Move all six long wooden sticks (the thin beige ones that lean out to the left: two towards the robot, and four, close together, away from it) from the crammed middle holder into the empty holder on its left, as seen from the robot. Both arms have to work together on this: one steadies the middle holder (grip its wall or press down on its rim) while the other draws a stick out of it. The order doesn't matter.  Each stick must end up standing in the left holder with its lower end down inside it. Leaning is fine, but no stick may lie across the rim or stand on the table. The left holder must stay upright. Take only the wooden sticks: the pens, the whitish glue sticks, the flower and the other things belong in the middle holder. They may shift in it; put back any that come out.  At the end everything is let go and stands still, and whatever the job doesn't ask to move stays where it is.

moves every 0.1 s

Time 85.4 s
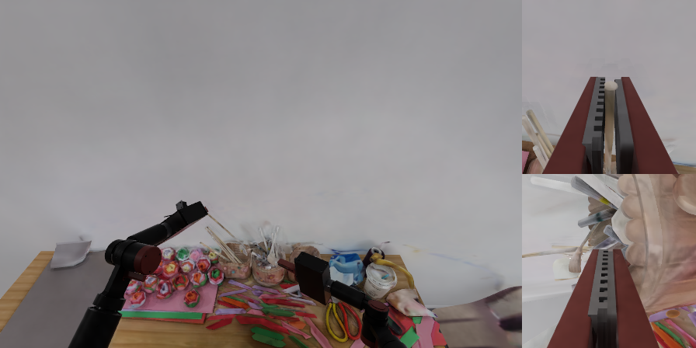C537 R514679370424525560519597484000e573632260 L453640391537545582579439498004e421633264 E500537

L480489501502505509496
L495498501
hold
hold
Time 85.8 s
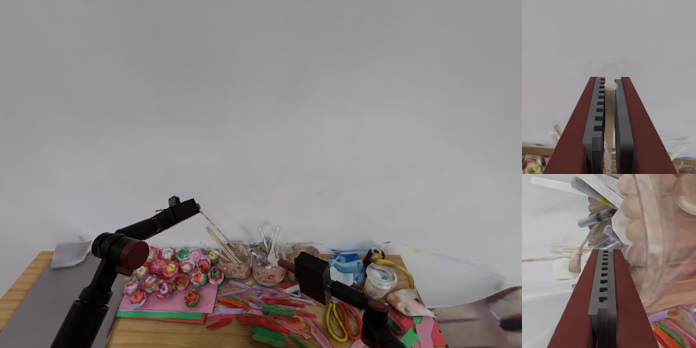C537 R514679370424525560519597484000e573632260 L450637392536546581582443495004e415633266 E500537

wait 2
L508516497501502503496
L517533495501503505496
L519539495501503506496
L518537495501504506496
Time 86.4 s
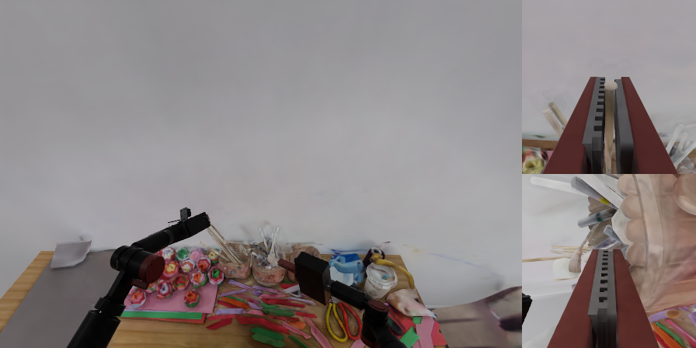C537 R514679370424525560519597484000e573632260 L456651390537547580586449491004e417634263 E500537

L512531495500502503496
L507524496
L503513498
L501503499
